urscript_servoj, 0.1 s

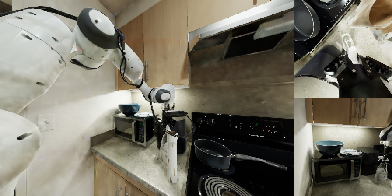R joints 10 26 -32 -106 26 131 -73, 621 -197 233, 9 7 -99, -62 79 0, 33. Camera 10 -298 483, 92 38 0, 38 -92 -2
servoj([0.1661, 0.4624, -0.5524, -1.8566, 0.4518, 2.2831, -1.2675])
rq_move(161)

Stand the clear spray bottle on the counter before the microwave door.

servoj([0.2846, 0.3462, -0.5897, -1.9523, 0.3699, 2.2925, -1.0696])
rq_move(255)
